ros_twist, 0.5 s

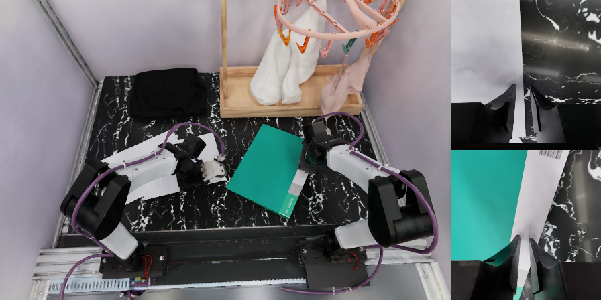R 276 -267 39, 38 -10 -92, -31 -95 -2, 14. L 233 138 22, 3 -23 -97, -98 -19 1, 20. Camera -104 20 899, 48 -1 -88, -4 -100 -1

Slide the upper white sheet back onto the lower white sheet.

right_twist: {linear: {x: 0.000, y: 0.000, z: 0.000}, angular: {x: 0.00, y: 0.00, z: 0.00}}
right_gripper: {position: 0.014}
left_twist: {linear: {x: 0.000, y: 0.000, z: 0.006}, angular: {x: 0.00, y: 0.00, z: 0.00}}
left_gripper: {position: 0.020}
